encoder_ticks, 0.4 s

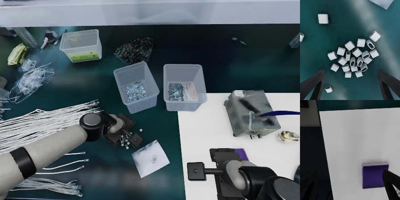R joints -53 73 -75 -142 -6 58 -58, 289 -179 149, -5 1 -100, 100 -1 -5, 89. L joints -53 38 -74 -83 -23 5 -61, 451 157 28, -1 0 -100, -83 56 1, 75. Camera 259 10 669, 49 4 -87, 3 -100 -3
1440,2878,1193,436,1985,2710,1383,89,1450,2486,1205,1108,1782,2109,1356,75

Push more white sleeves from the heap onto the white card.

1440,2878,1193,436,1985,2710,1383,89,1454,2481,1211,1116,1781,2110,1357,70
